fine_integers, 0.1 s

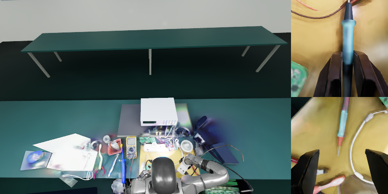R 154 -187 105, -5 11 -99, 67 74 5, 50. L 156 11 15, 44 -32 -84, -35 -92 17, 11. Camera -58 72 1180, 64 2 -76, 0 -100 -3
15387,-18677,10526,-10931,-28498,-1253,4979,15633,1081,1517,27484,-4428,7435,1120

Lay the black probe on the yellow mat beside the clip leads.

15382,-18667,10519,-10915,-28520,-1242,5016,15716,973,1720,27388,-4441,7491,0
